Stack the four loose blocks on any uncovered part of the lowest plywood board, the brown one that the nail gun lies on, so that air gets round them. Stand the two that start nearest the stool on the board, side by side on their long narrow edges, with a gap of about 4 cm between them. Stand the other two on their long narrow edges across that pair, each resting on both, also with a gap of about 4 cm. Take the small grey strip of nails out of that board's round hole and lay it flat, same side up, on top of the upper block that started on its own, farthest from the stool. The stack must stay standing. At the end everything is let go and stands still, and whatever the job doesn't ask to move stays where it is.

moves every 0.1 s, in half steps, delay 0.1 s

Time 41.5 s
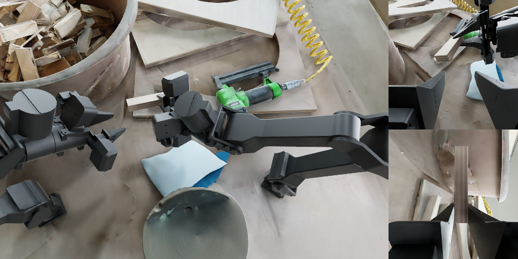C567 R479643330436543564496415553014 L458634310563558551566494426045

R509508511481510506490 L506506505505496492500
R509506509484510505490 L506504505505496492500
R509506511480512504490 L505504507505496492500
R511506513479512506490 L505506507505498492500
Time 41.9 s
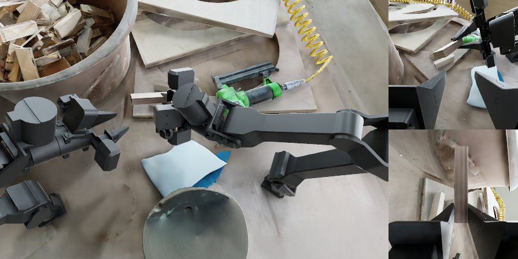C567 R481645333440550562505424565014 L459635311565552556568493427045

R509506511481512506490 L506504505505498492500
R509508509482510504490 L506506505503498494500
R509506509482510504490 L506506505503498494500
R507506509486510505490 L504504504503498494500
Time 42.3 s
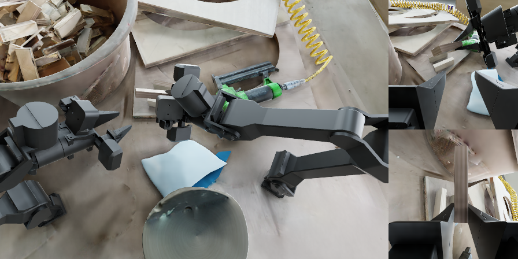C567 R483647335443556560513434574014 L461636312567547558569491428045

R505504507488508503490 L504504502503498494500
R505504509488508503490 L504502502503498494500
R507502509488508503490 L504504502
R506504505490506503490 L504504504502498496500
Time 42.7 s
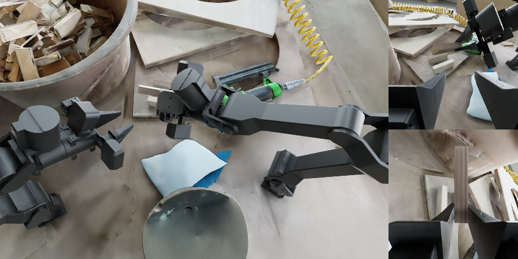C567 R485648336446560558519441579014 L461636313568543560569490428045

R505502507490506503490 L504504504502498496500
R503502506492506503490 L502504502502498496500
R505502507490506503490 L502504502
R506504505490506503490 L504504502502498496500
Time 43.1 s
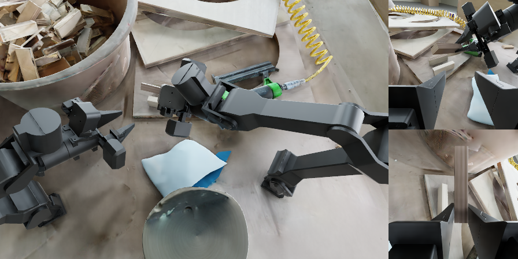C567 R486648337447563556524447582014 L462637314568540561570489429045

R505504507490506503490 L504502502503498494500
R506506505490506503490 L504504502
R504502504490506503490 L502504504502498496500
R503502506490506503490 L504504502
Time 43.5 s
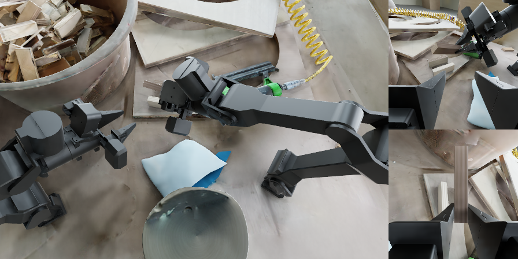C567 R487649338448567554529455584014 L463638314569537563570489430045

R504502502492504501490
hold
hold
hold
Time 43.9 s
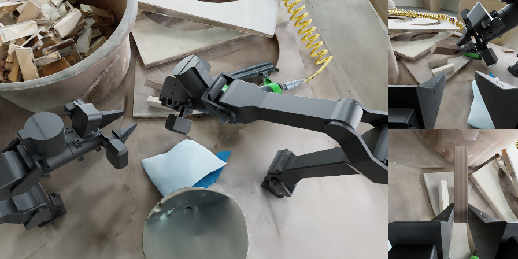C567 R487650339449569552531458585014 L463638314569536563570488430045

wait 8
R498500502
R498502500496504502490
R498502502492510503490
R498506502488514503490
R498508504484518505490
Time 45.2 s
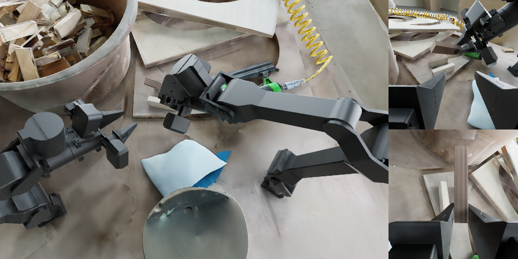C567 R487650339450570552535461585014 L463638314569536563570488430045

R496508504480522504490
R494508503475528506490
R496508504475532506490
R496512504474534504490
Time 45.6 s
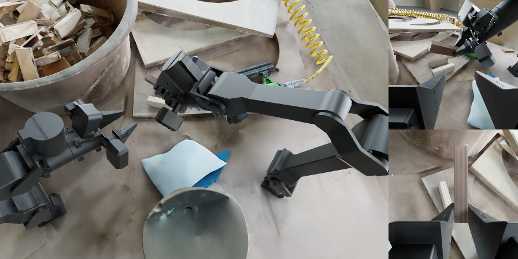C567 R486651340458576549553477581014 L463638314569536563570488430045

R496512504474538504490
R496510502473542506490
R498510502475544506490
R498510502476544504490
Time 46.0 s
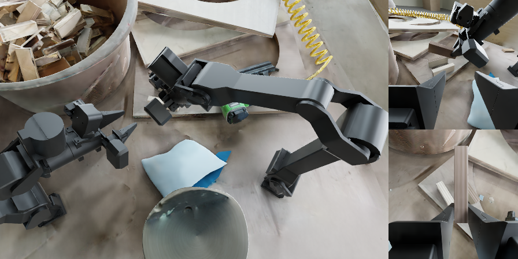C567 R485653340468583546572490568014 L463638314569536563570488430045

R498510502478546502490
R498508502480548502490
R500508502482548502490
R500508500484546501490
